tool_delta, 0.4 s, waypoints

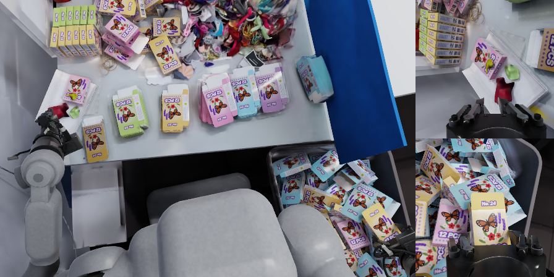R 517 1078 -78, 9 95 31, 86 -23 45, 68. L -476 1071 273, -26 71 65, 26 71 -66, 25. Camera 1145, 0 98 18, 100 0 0

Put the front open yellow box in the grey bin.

R487498512499500502497 L500500500500500500499
